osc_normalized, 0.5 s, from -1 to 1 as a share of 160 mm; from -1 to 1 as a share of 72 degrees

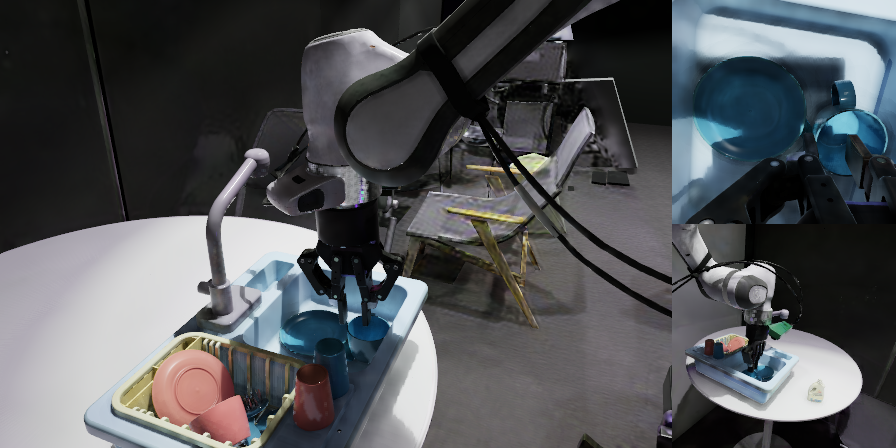R 585 -34 99, -8 -2 -100, -98 -20 8, 23. Camera 344 479 497, 42 -80 -43, -89 -46 0

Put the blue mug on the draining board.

[-0.007, -0.001, -0.065, 0.000, 0.000, 0.000, 0.43]
